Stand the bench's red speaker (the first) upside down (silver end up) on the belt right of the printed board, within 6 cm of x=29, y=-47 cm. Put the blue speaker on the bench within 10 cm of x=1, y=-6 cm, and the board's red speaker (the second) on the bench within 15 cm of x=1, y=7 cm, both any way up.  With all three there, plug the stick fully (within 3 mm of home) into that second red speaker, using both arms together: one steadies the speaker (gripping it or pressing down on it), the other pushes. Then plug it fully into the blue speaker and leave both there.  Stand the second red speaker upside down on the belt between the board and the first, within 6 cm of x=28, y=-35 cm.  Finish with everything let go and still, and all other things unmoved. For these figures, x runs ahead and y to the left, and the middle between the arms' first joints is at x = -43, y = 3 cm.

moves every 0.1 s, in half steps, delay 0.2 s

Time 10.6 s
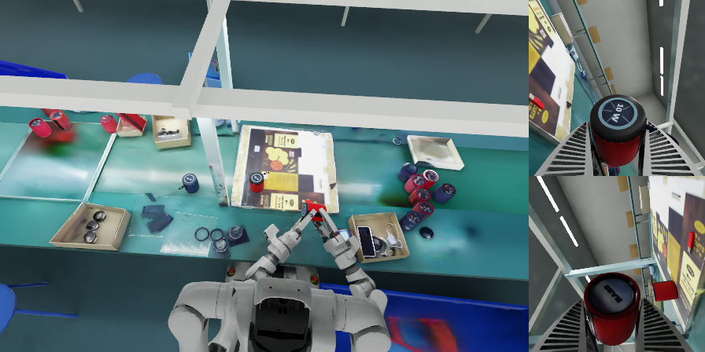C558 R560786374451483586476597506078e573775233 L554785374566497575522405477076e451772238

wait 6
L496500496500500500540
L491500493500500500540
L471502469500500500540
L449502446500500500514
R500500500 L426508437501500506505
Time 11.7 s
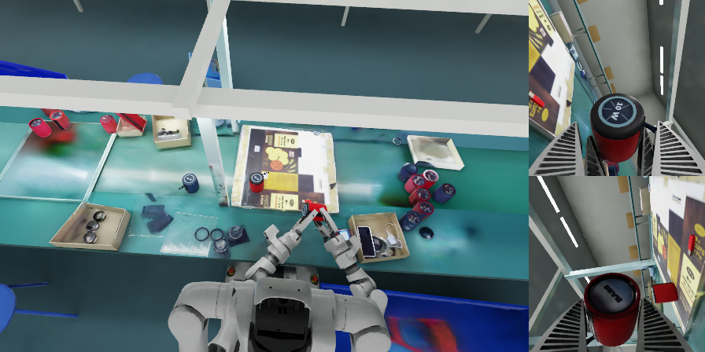C558 R561786374452483586477597506078e573775233 L553784372566497575522405477110e449771236

R502502502498498498490 L412510436501498510500
R528506518494500480490 L395516470505500528500
R551504533493502465490 L380520503508504543500
R581502555491506447490 L378518525511506553500
R601506567488506435490 L381518533511508557500e421472517
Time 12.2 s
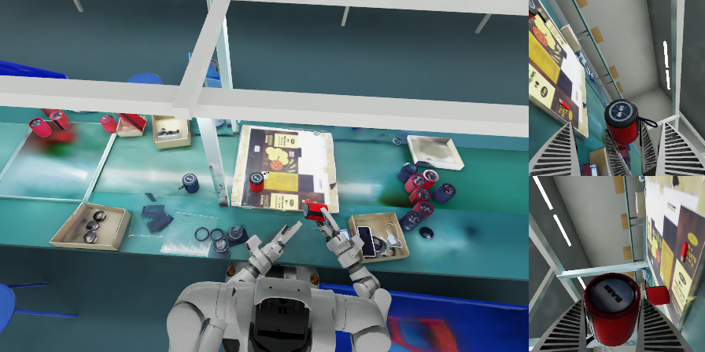C558 R565789376450491586486599502078e577775234 L532787362566505575535410475119e435761226

R609504572485506429490 L379518537511508557500
R609504574485506427490 L379516539511508559500
R609502574487506427490 L379516541511508559500
R611502576487506427490 L381516543511508559500
R614500578487506427490 L380518545511506559500
